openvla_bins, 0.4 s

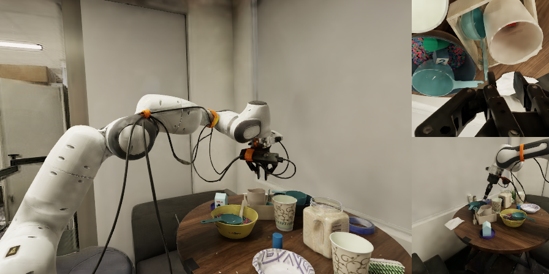R 250 176 885, 18 88 43, -87 -6 49, 28. Camera 406, -2 -100 -6

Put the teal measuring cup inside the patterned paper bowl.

139 140 141 131 120 120 82
